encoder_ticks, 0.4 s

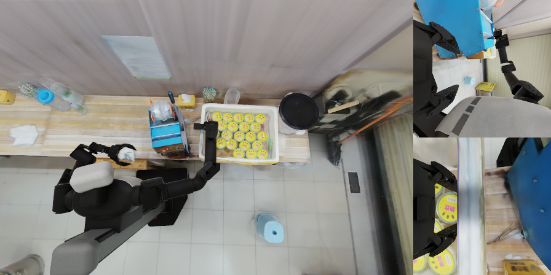R joints -30 -68 32 -73 16 2 80, 418 -567 131, 1 0 -100, 99 -12 1, 92. L joints -8 38 -19 -141 24 41 -71, 227 -35 331, -30 -90 -31, -95 31 0, 92. Camera 90 -529 1456, 22 0 -98, -5 -100 -1
1703,1270,2412,1216,2228,2070,2961,92,1952,2479,1827,447,2318,2509,1236,92

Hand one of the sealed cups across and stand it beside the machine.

1691,1278,2417,1273,2233,2022,2953,92,1907,2457,1833,448,2329,2565,1252,92
